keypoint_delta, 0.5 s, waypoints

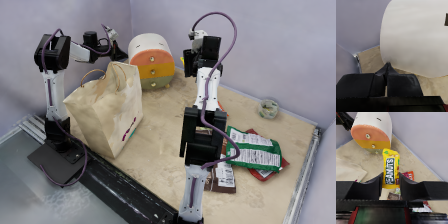R 96 540 739, -23 44 87, 97 1 25, 45. L -226 668 1040, 87 17 46, 46 2 -89, 0. Camera 819, 0 73 68, 100 0 0

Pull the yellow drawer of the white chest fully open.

R500500500510501503490500498 L532519540509497476512499478
